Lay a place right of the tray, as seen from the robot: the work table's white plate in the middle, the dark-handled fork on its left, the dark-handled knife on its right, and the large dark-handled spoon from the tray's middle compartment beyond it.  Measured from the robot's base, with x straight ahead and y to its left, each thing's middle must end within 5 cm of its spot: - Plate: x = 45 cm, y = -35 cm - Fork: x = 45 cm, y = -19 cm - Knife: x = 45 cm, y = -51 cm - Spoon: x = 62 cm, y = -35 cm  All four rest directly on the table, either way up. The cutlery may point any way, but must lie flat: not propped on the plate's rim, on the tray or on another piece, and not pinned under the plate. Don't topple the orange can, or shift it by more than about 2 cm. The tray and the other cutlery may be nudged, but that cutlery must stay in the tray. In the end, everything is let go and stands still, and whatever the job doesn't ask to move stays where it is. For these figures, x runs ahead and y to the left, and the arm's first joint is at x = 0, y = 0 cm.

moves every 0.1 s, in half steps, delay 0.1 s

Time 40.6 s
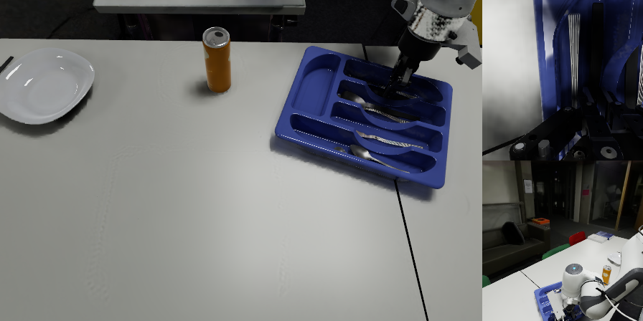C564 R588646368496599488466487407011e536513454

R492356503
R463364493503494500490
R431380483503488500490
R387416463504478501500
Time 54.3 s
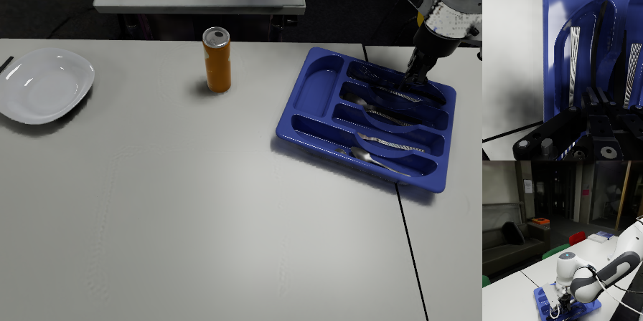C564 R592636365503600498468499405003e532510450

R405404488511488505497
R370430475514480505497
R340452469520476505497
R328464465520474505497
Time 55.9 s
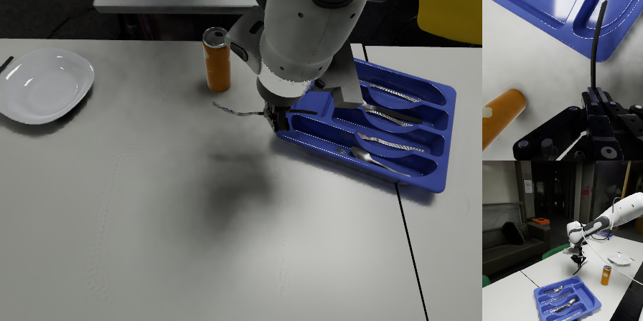C564 R510622335495596527514527405003e505507426

R338484474527466512497
R338484480527464512497
R343486495529464513497e456546453
R347484505530464515497
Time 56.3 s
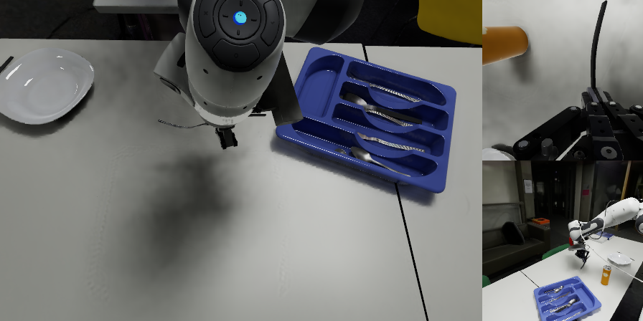C564 R486623331488592536529538412003e498514417

R358486526532466516497
R364488543534466516497
R378490566537466519497
R387490586539466520497
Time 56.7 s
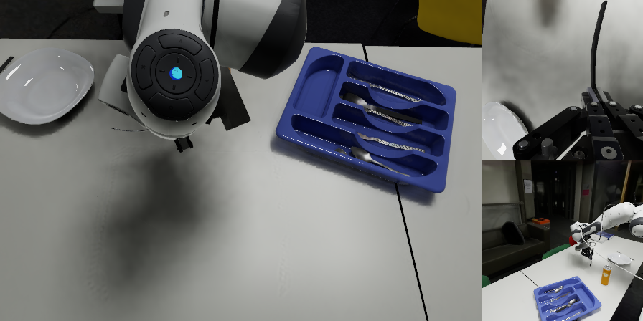C564 R464626334476586546541552425003e493519412

R393492603538466521497
R398490615538466521497
R402492617535468521497
R408494613532470519497
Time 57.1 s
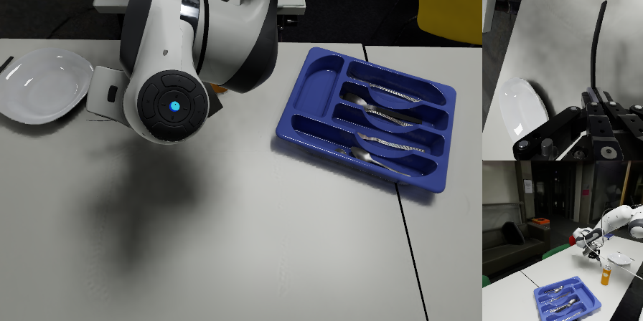C564 R449630347462573556547568444003e493521411

R421502602523476516497
R435508590517480511497
R449518575509486508497
R460526564506490505497
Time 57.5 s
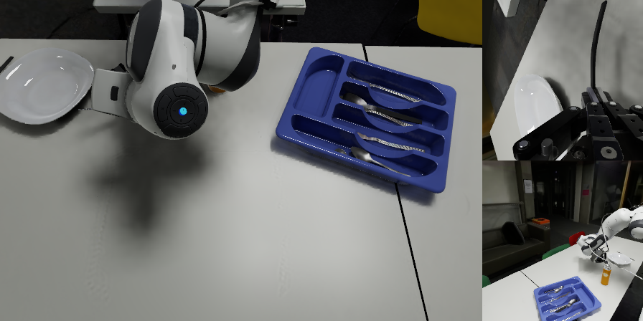C564 R438636360451564560548577458003e495520412

R469524551503492506497
R473520541502494507497
R481512526500494506497
R486508515500496506497
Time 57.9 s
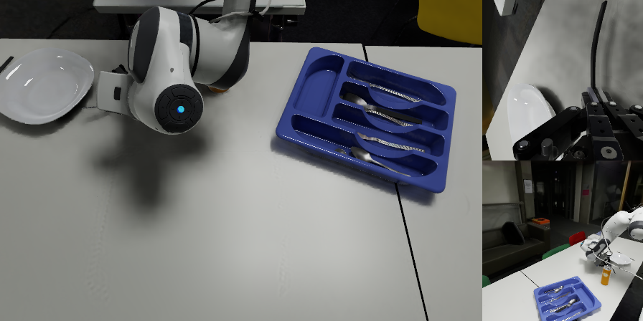C564 R435644367450563560549577460003e496522412

R492504509500496506497
R493502504500496506497
R494494503499498504497
R494486500
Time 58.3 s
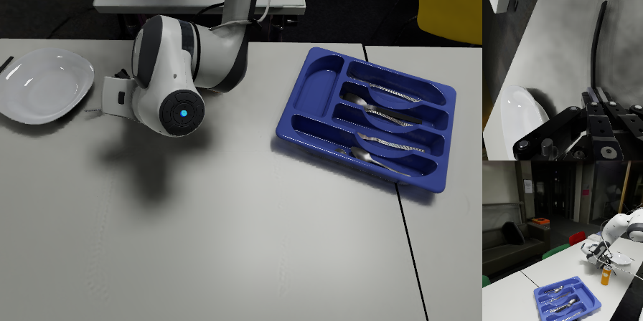C564 R434648369449562560550578461003e496524411

R494484500
R494484500
R494484500
R494484500
R494484500
R494484500
R496484502
R497486503
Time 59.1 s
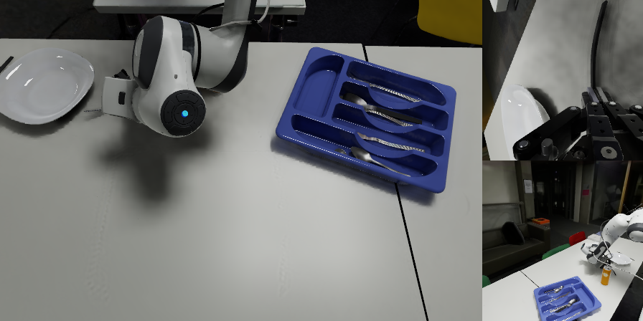C564 R433648368448562559549578461003e496524411

R499488504
R500490506
R503494506
R503496506
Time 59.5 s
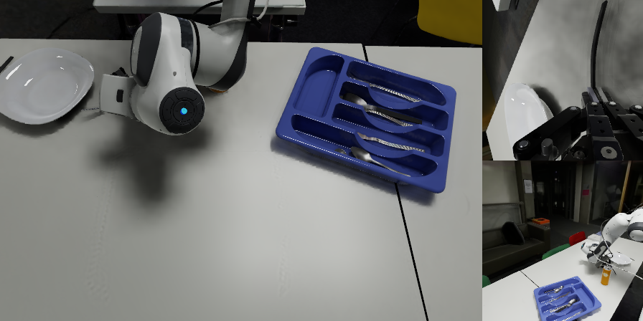C564 R433647368448562559548578461003e496523411

hold
hold
hold
hold
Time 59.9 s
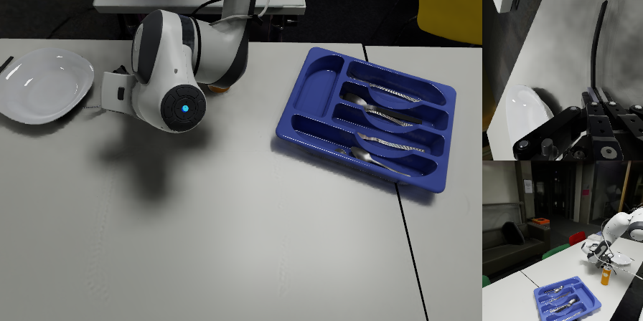C564 R433646369448562559548578461003e497522412

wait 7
R500506497
R500508497
R500508497500500500514
R499508499501500501509
R499508499501500501507
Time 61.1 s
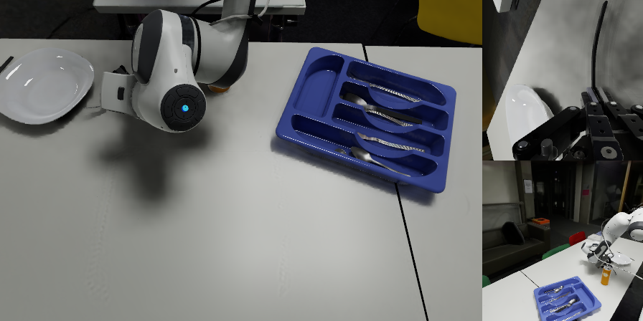C564 R433646369448562559548578461009e497522412

R499508499
R508506491
R516504482
R526498472
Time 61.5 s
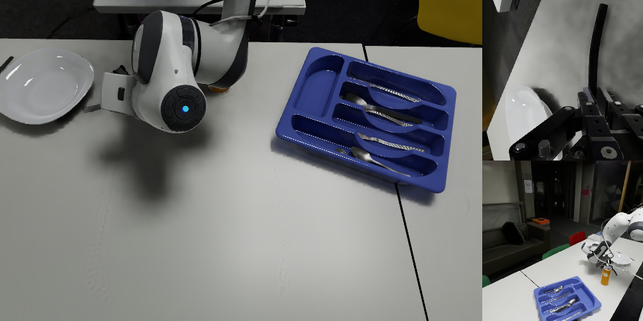C564 R433647369448562559548578461011e497522412

R533492468
R533486473
R532486478
R522490488
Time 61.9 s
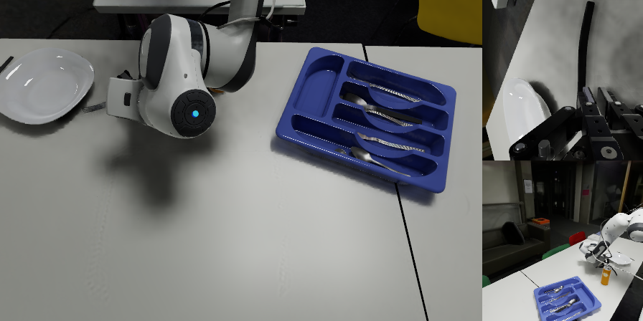C564 R436646364446562557549578461011e497523411

R515496495
R510498501
R509500503
R510500504
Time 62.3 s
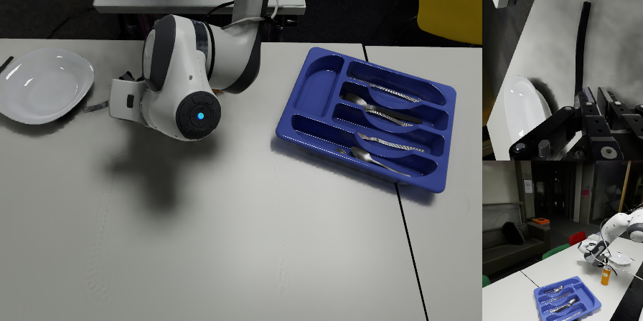C564 R438645363446562557548578461011e498524411

R510502501
R508504500
R506504500
hold
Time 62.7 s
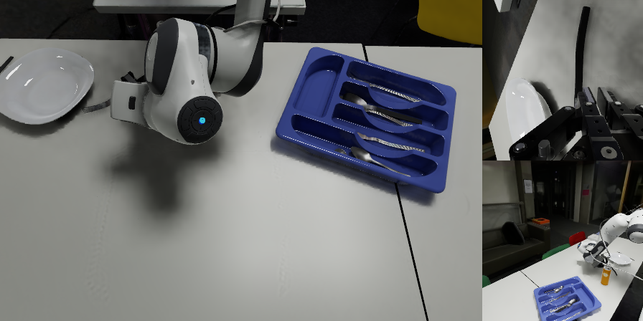C564 R439645363447561559548579462011e498525411

hold
hold
hold
hold
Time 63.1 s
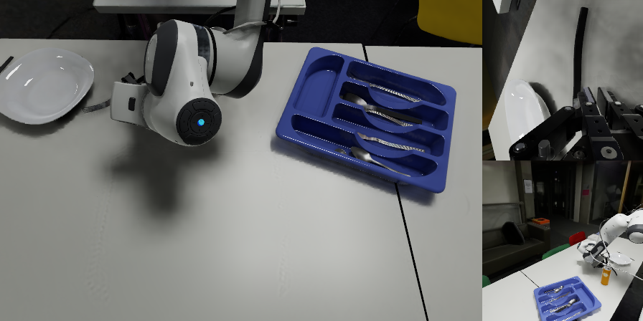C564 R439645363447561559548579461011e498525411

hold
hold
R487490505499500499489
R476482508499500499489
R462480514499500499492
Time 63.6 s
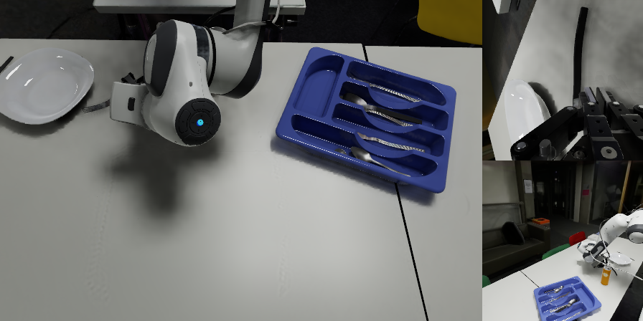C564 R438645363448561559548579461004e497525411

R454478517
R448482520
R447486522
R454494520499492499500
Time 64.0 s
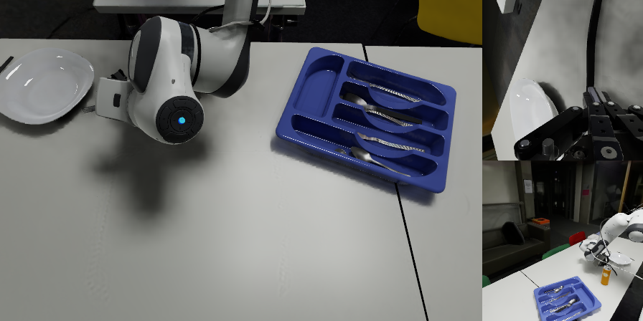C564 R433644365449561561546579460000e495524410

R460500517499492499500
R473498511499492499500
R480496506499490499500
R485492502497490500500
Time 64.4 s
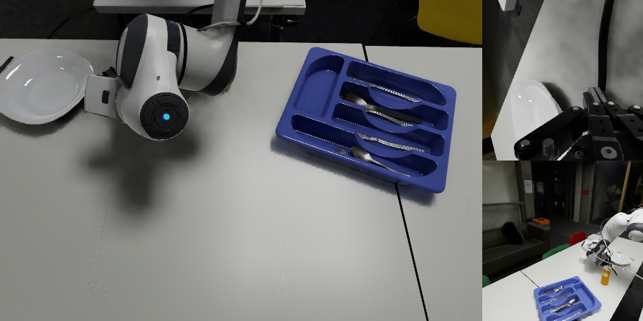C564 R429645367450561562546579460000e494524410

R487492502497490500500
R487490502497492500500
R487490502499492501500
R492490503500492500500
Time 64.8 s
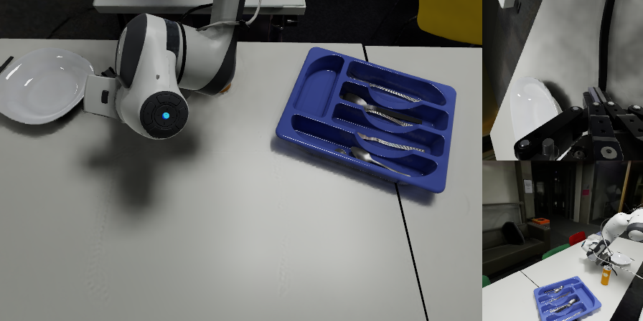C564 R428645367449561561547579460000e494524410

R494492503
R500494503
hold
hold
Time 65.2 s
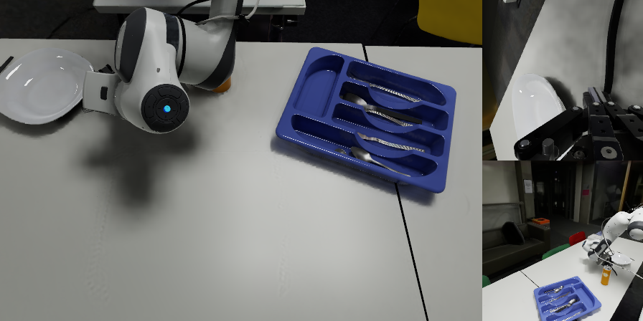C564 R427644368447561559548579461000e494522411

hold
hold
R497502497
R497502497
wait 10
R500508497
R503512497
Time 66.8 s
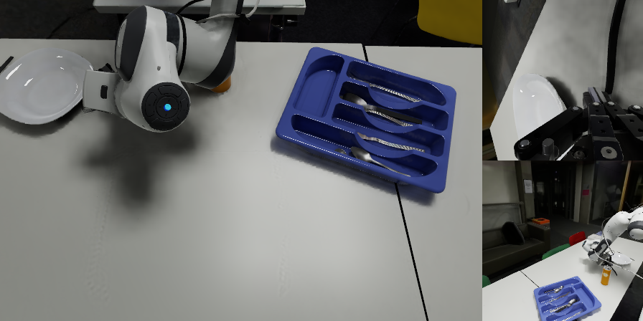C564 R427643368447561559548579461000e494522411

R504514498
R506514500
R507512498
R508510497
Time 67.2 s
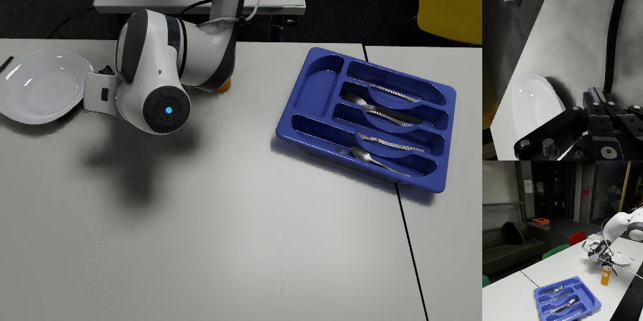C564 R427644367447561559548579462000e495523411

R513510495
R515510492
R518510492
R520510491
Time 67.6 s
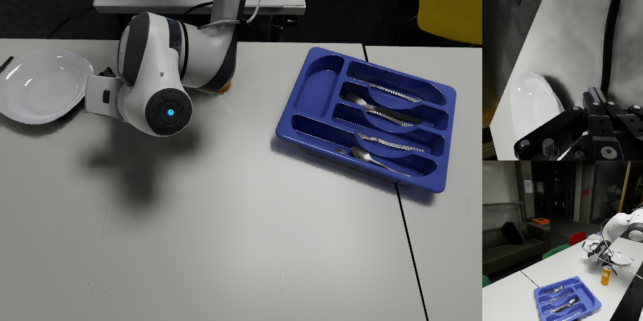C564 R427645367446561559548579462000e495524410

R522508491
R522508491
R524506492
R525504493500506500500
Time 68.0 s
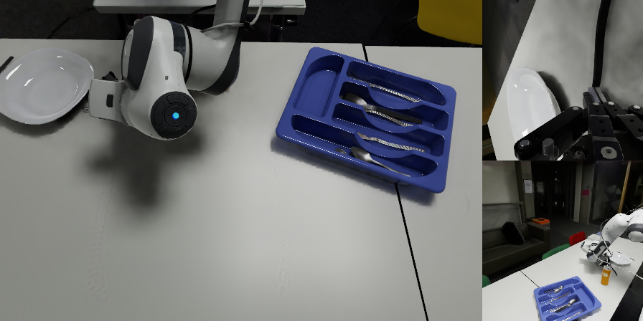C564 R428646364445561557549579462000e495525410

R527496495501508499500
R530486495501508499500
R534476490501508499500
R539470487501508499500
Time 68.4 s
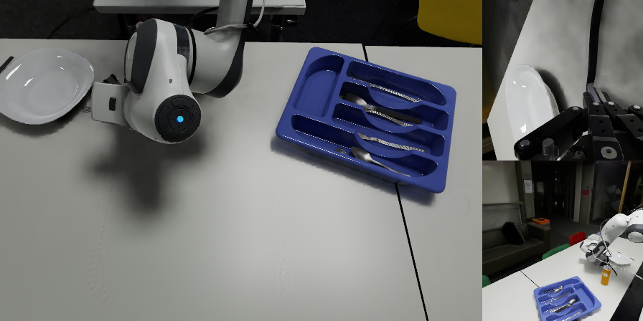C564 R430645362445561557549579462000e495525410

R535476495501508499500
R531484502501508499500
R527490509501508499500
R524494512500508497500
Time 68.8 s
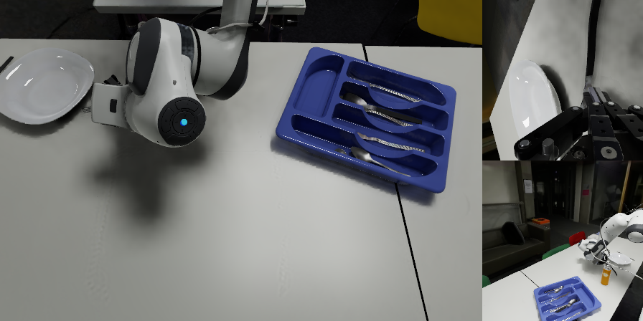C564 R431642359445561557548579462000e495525410

R523496513500508497500
R523496513500508497500
R520494511501506499500
R514494508
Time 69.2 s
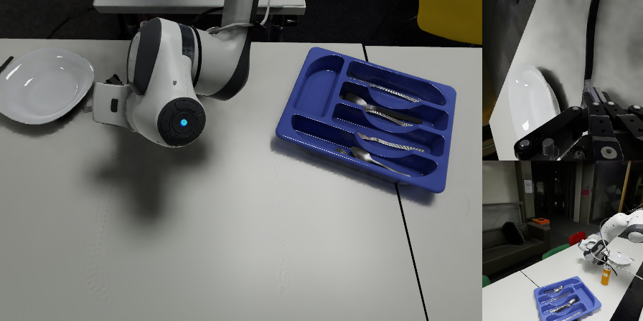C564 R433643360446561558548579462000e496525410

R510494504
R504496501
hold
hold
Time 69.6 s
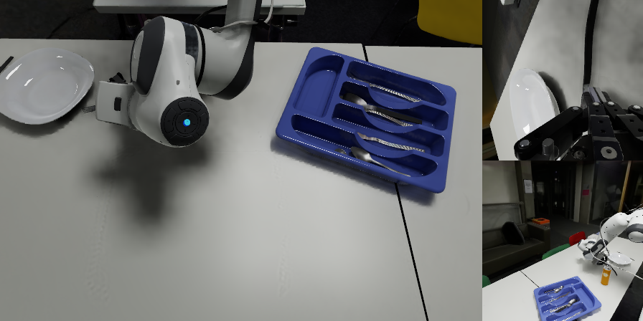C564 R434642361447561559548579461000e496525410

hold
R497502503
R497502503
R497502503
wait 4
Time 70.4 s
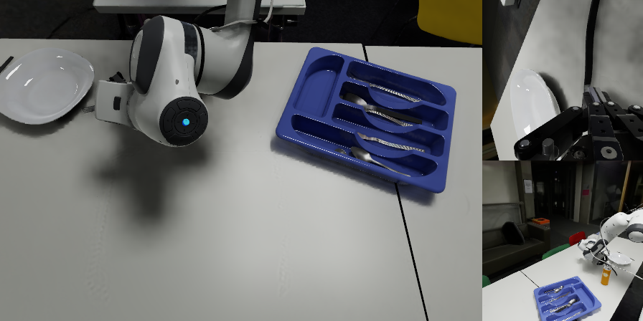C564 R434642361447561559548579461000e496525410

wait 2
R488502510
R475502521
R463504531
R454506534
R458508527
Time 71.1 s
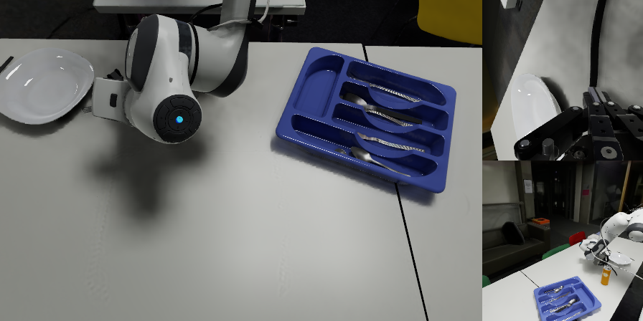C564 R432643364449561561547579461000e495524410

R467512518
R478510506499494501500
R484506499499494501500
R487506493499494501500
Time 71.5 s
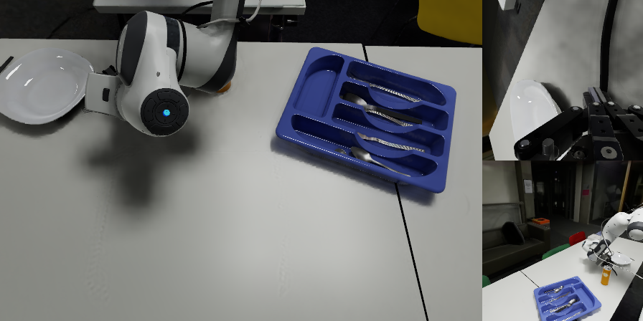C564 R429645368450561561547579460000e494523411

R488506492499494501500
R488510492499494501500
R488512492499494501500
R488512492499494501500
R488510492499494501500
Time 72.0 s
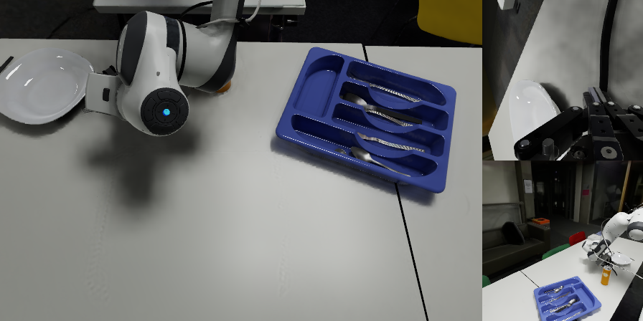C564 R429645368450562561548578460000e494523411

R488510492499494501500
R488508492499494501500
R488508492499494501500
R488508492499494501500
R490508493
R491508495
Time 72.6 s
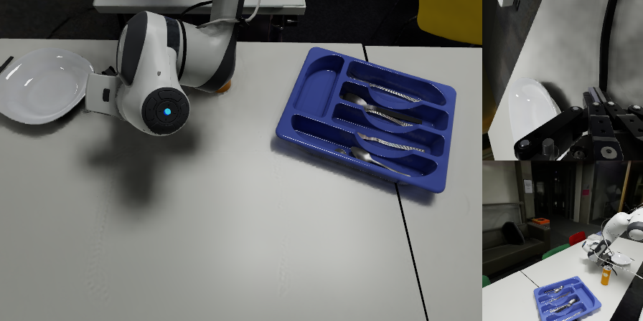C564 R428646368449562560548578460000e494523411

R493508496
R493508496
R494508497
R494508497
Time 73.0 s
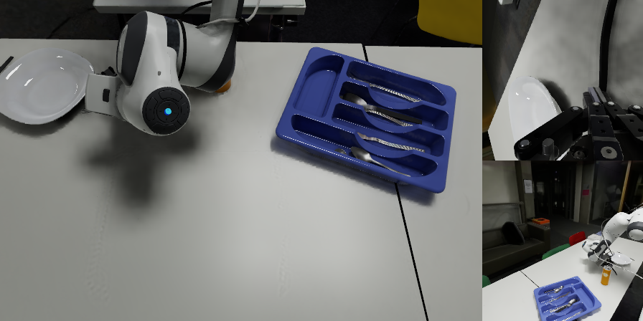C564 R428646368448562559548578461000e494523410

R496508499
R500508494
R503510491
R505510489
R509512484
R512514481
R516516477
R519516477
R520518478
R519518482
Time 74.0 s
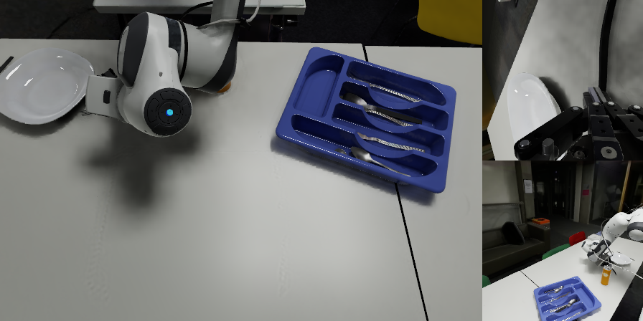C564 R428646366448562558548578460000e494523410

R518518487
R517518491
R517518491
R515516492
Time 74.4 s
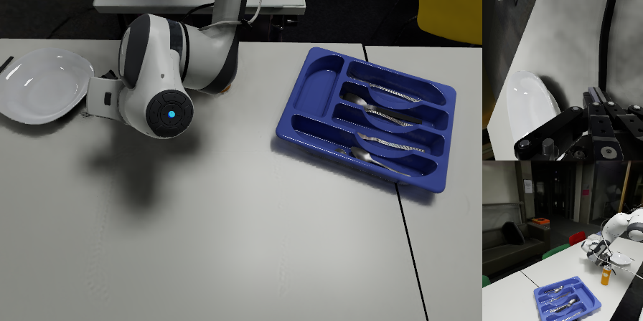C564 R428646365447562558548578460000e494523410

R515516492
R515516492
R515516492
R508506497
R502494504
R503484506499500499500
R507474507496498496500
R513470512484494491520
R520466516475492485520
R529470522471490481517
R538480527470490480507
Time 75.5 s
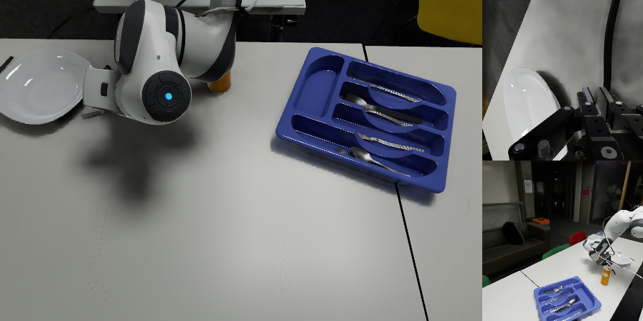C564 R428644364448568551552573456017e494518413

R535492530477492484500
R526496530484496488500
R516498526491500495500
R509500520
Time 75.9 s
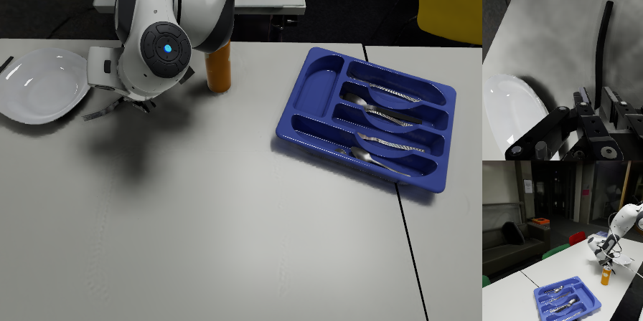C564 R432646366452578540560563451020e493509418

R506500514
R505498510
R502496510
R498494511
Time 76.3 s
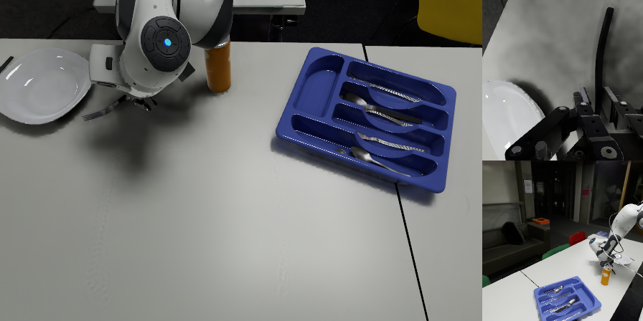C564 R432647368453579539561561450020e493509419

R495494514
R489492517
R487492520
R484492523
R487492523
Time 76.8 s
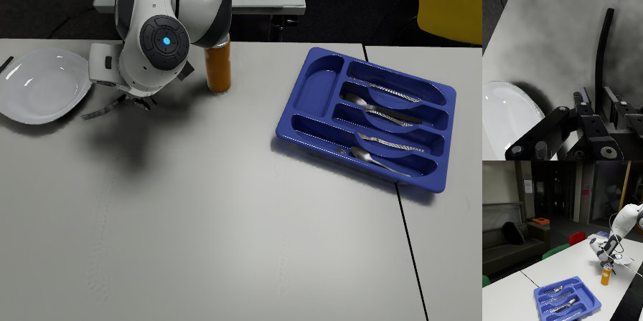C564 R431648369453579538561561450020e493509419

R491492519
R493492516
R495492514
R495492514
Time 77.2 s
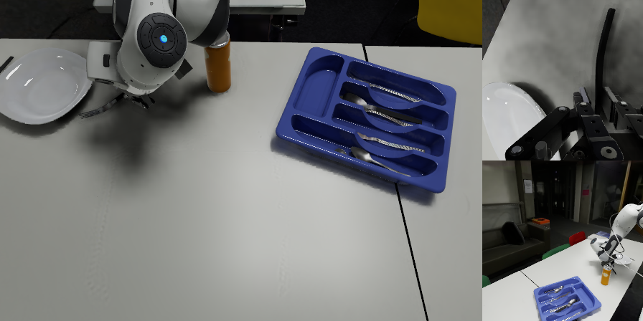C564 R431648369453579538561561449020e493508419

R495492514
R495492514
R495492514
R495496514501502501494
R493498516501502501494
R493500516
R493500513
R493502513501502501495
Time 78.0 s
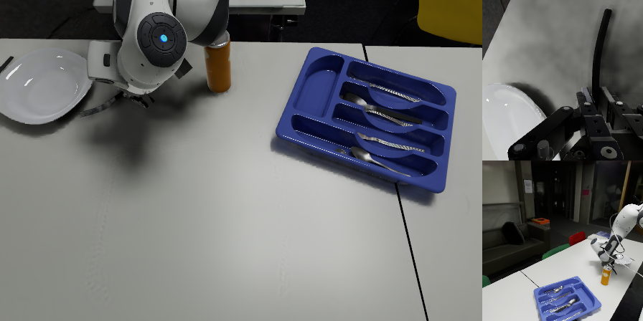C564 R430648370453579538561561450014e493508419

R493504513501502501495
R492506512
R495504509
R495506509
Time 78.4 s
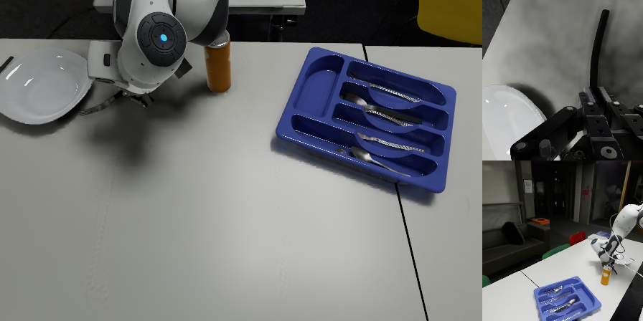C564 R430648371453579538561561450009e493508419

R495506509
R495508509501502501495
R495508509501502501495
R495508509
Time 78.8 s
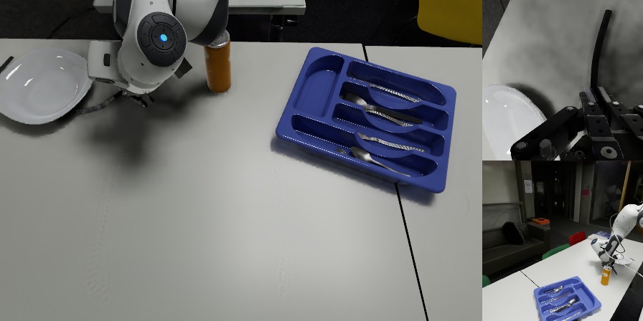C564 R430648371453579538561561450007e493508419

R496508507
R496508507
R496508507
R496508507
R496508507
R496508507
R496508507
R496508507
R496508507
R496502507504502504500
R497496506506502505500
R497494506512502514500
R497490506518502519500
